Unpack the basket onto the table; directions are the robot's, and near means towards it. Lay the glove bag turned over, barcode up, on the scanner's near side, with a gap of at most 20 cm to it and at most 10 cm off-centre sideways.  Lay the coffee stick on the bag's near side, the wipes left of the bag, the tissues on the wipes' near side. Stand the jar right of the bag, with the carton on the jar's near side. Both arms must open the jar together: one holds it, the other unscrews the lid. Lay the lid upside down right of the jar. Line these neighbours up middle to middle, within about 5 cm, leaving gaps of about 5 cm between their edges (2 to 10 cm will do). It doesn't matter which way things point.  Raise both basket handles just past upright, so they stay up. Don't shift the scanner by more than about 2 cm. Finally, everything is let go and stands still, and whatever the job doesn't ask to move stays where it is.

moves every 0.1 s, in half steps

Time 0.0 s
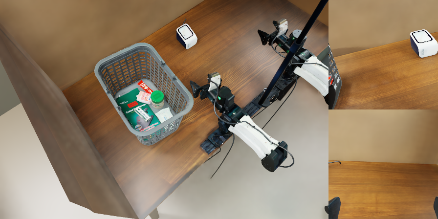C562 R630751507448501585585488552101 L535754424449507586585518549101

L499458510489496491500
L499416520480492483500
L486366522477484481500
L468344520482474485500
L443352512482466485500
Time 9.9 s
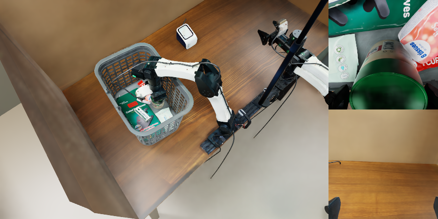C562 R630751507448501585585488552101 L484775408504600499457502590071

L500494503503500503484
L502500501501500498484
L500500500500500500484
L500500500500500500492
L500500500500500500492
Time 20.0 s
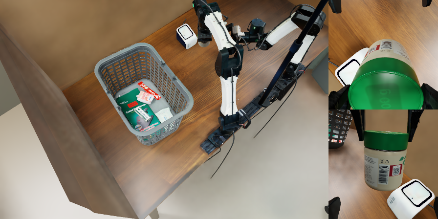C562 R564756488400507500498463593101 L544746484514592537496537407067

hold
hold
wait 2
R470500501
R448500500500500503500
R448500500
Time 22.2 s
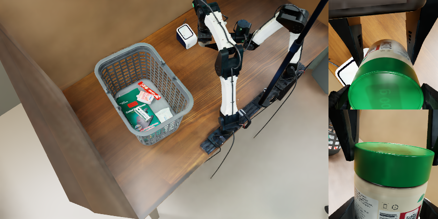C562 R546756488400504497496461592066 L544746484514592537496537407067

R498500506496504499460
R498500506496504499460
R498500506
R498500506
R499500504
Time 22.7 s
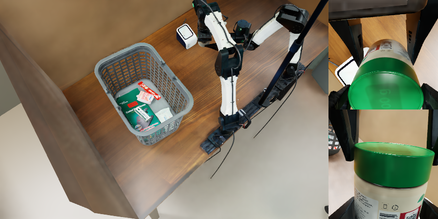C562 R546756487400504498496461592066 L544746484514592536496537407067

R500500506
R500500506
R500500506
R500500506
R500500506
R499500504
R500500503
L503500500494458482490
L503500500488416464490
L503500500483380449490
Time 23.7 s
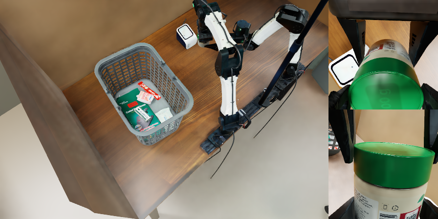C562 R546757487400505498496462593066 L544746484513593536516534407067

L504500501481358439490
R502498504 L504498501480350434490
R502498504 L506500502480348434490
R503498505 L506500502479346432490
R503498505 L506500502480346431490
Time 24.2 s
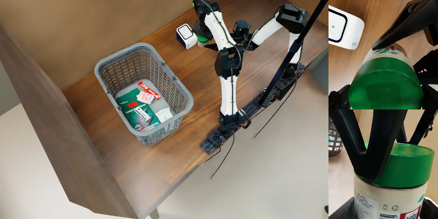C562 R546757487400504498496463593066 L543746484511592537590506457067

R502500504 L507502501480348431490
L508504499479350432490
L510504498477350431490
L510504498477352431490
R501496498 L511508499477352431490
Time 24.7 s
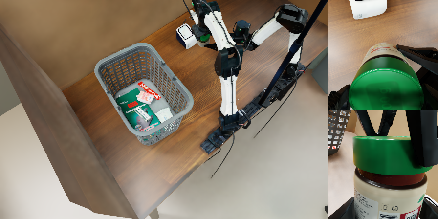C562 R546757488400505500498464593066 L543745485511592538583471547067

R501496496 L511510499477352431490
R501496493 L513512498477352431490
R499494492 L513512498476352430490
R501494490 L515514494476354430490
R499494489504496501490 L514514496476354430490
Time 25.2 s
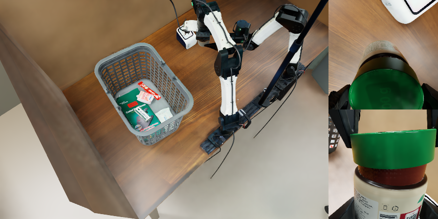C562 R546757489400506501499464593066 L542744485511592538498462592067

R500494487504496501490 L514508493481396448490
R500494487504494501490 L512504489487438466490
R501494490504496501490 L509490486493470481490
R499494492 L507478482495486488490
R500494494 L504466483498494493490
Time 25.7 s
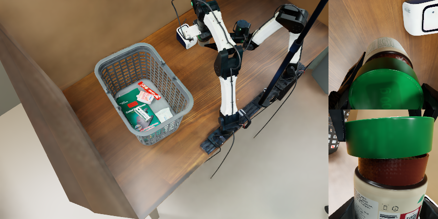C562 R546757489400505500498463593066 L543742482514592536459472587067

R501496496 L502462488
R501496496 L492478494
R500496497 L487496500
L486508501
L486512498496498505490
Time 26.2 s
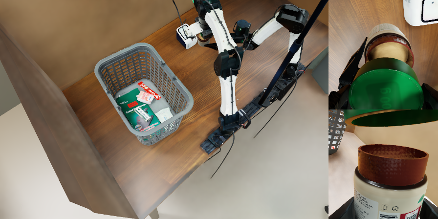C562 R546756488400505499498462593066 L545737482517591537459472587067

L484510497496498505490
L487510497496498505490
L488510498496500505490
L488508498498500506490
L491504498
L491502498
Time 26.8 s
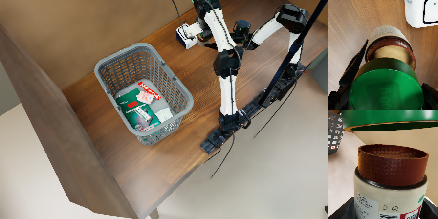C562 R546756488400505500498462593066 L545738481516592536459473587067

L494502498
L496500499
hold
hold
hold
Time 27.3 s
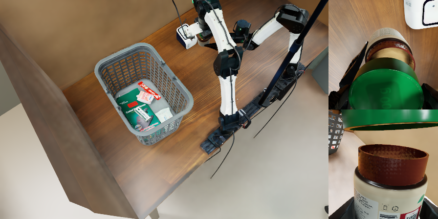C562 R546757488400505500498462593066 L544738481515592536459473587067

R524512515494500500490
R547524532490500499490
R559532539487498497490
R566538545481498495490 L503502497508504506490
R567536538480494496490 L507502495515510513490
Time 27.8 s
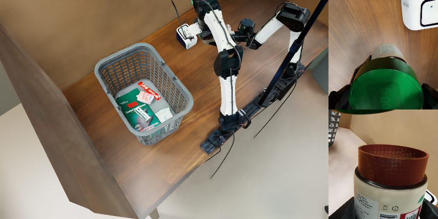C562 R555760496400506502500466594066 L544741483514592538460470587067

R564536530480492496490 L510490485518514515490
R564538530480492496490 L514470480524516521490
R566544530478490495490 L517466483528518523490
R565550529478490495490 L517474483523518522490
R566558527477490493490 L520482483522518521490
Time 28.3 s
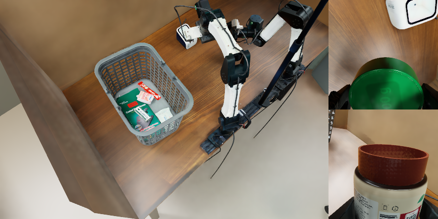C562 R567762506400504503501473596066 L543741481507586551472453583067

R567568525474490491490 L520484486522520521490
R566566524472490490490 L520484486520520520490
R567562525472490492490 L522480487523520522490
R569562524472490492490 L522480487525520523490
R566564521472490492490 L523482485522520521490
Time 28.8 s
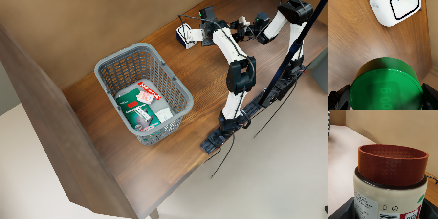C562 R580769515400507502501482598066 L545741480502578563488437577067

R566560521474490494490 L520482486522520521490
R567560523472488492490 L520484488523520522490
R563556524475490495490 L522484490522520521490
R559552529480490499490 L525484489525522523490
R559556529483488499490 L525482489528524526490
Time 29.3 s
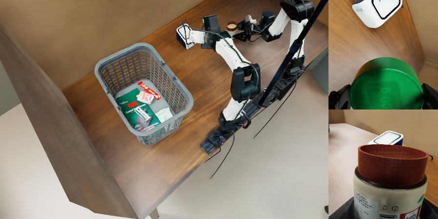C562 R592777522401511501501495600066 L546741479499568574503426568067

R549550520486488498490 L524484487522520521490
R532548509495488503490 L527484486523522522490
R518552500499488504490 L527484489529526524490
R514562493495490503490 L532486487531530529490
R512558495496494502490 L533488486531532529490
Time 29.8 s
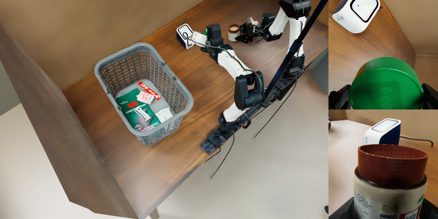C562 R598786526401512498498501600066 L548741478497552585523417551067

R510540495496494502490 L533488486531532529490
R510528495496494502490 L534488484531532529490
R508518496496496502490 L530488483532532530490
R508518496496496502490 L529490485531532531490
R510520495493496502490 L531490485531532531490
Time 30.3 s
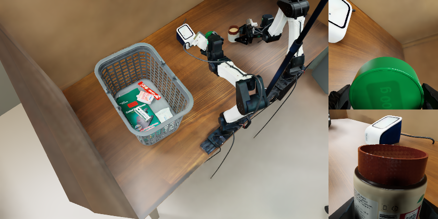C562 R598788526401512498498500600066 L551741476504531595547415526067

R510518495493496502490 L531490485531532531490
R507516495494496500490 L533490483531532531490
R504506495 L533492483531532531490
R501502498 L533500486530534530490
R501504498 L532510487527534530490
